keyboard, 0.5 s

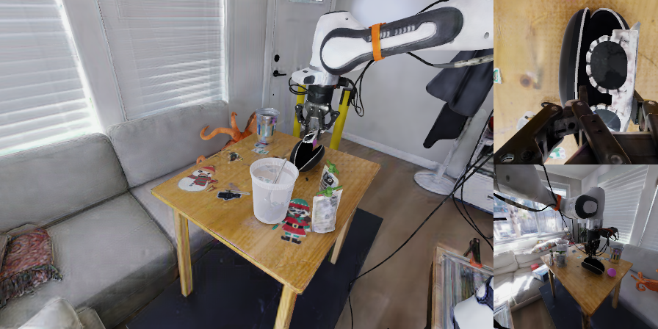R 225 354 752, -1 100 0, 85 1 -52, 41. Camera 468, 1 53 84, 100 -2 0

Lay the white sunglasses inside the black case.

> f35 x40
